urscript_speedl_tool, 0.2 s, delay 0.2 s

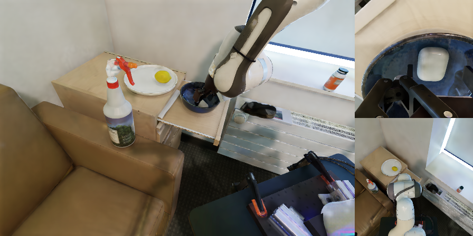R 149 474 597, -17 96 24, -85 -1 -53, 72. Camera 484, 5 70 71, 100 -7 0

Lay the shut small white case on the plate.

speedl(in_tool([0.001, -0.001, 0.029, 0.00, 0.00, 0.00]), a=5)
rq_move(50)
